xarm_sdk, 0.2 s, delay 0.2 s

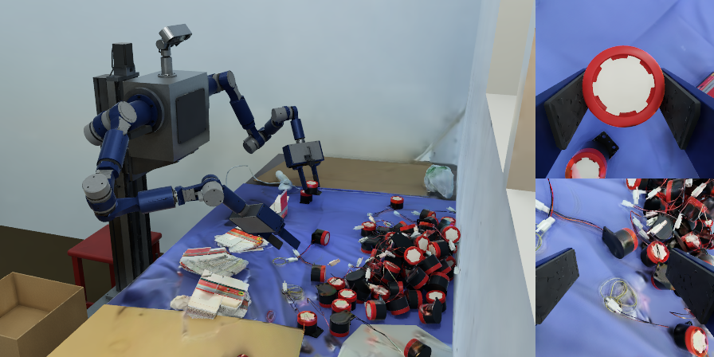R 548 -313 139, 59 41 -69, 78 -49 38, 77. L 465 256 110, 36 -34 -87, -65 -76 3, 51. Camera 982 -1680 868, -32 88 -34, 94 34 0
right.set_servo_cartesian([547.7, -312.7, 139.1, 151.2, -37.7, 76.6])
right.set_gripper_position(757)
left.set_servo_cartesian([465.3, 256.0, 110.3, 178.1, -29.5, -39.5])
left.set_gripper_position(501)

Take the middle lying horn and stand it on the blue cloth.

right.set_servo_cartesian([597.1, -404.5, 111.7, 175.4, -53.0, 44.5])
right.set_gripper_position(765)
left.set_servo_cartesian([461.6, 278.6, 40.0, 179.8, -30.0, -44.9])
left.set_gripper_position(439)
